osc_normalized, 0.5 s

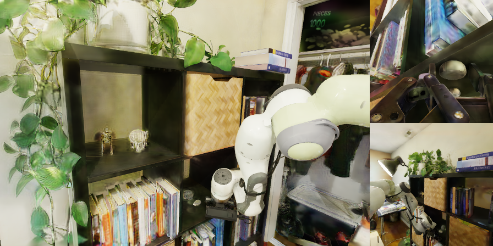R 633 14 -711, 38 -44 -81, 76 66 0, 48. Camera 79 696 -103, 77 -61 -19, -62 -79 3

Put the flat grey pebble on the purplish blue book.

[0.004, 0.008, -0.003, 0.000, 0.000, 0.000, 0.00]
